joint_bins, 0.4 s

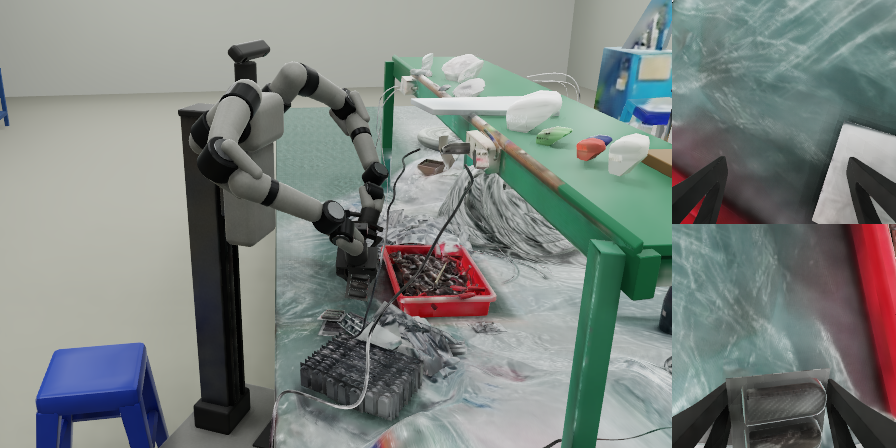R joints -42 64 -66 -108 6 5 -52, 362 -130 85, -10 49 -86, 97 24 3, 57. L joints -46 58 -80 -109 -18 -14 -39, 292 60 68, -11 -54 -84, -69 65 -32, 75. Camera 900 -1702 840, -34 88 -34, 93 36 0

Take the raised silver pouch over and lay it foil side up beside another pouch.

150 144 138 130 151 69 149 148 148 126 144 145 157 95 148 217
